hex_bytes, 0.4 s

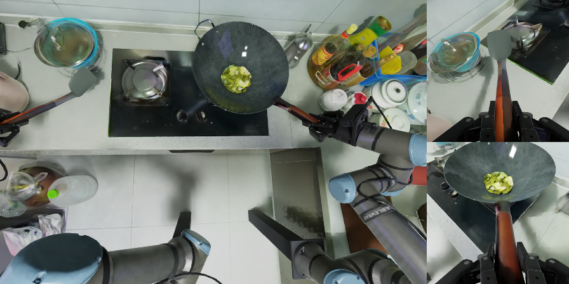R 428 629 182, -47 74 47, 71 1 70, 37. L -582 645 162, 36 74 57, 69 21 -69, 29. Camera 848, 10 98 14, 99 -10 0

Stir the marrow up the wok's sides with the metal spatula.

800800800800800800FF680E8057FF80180A81BFFF
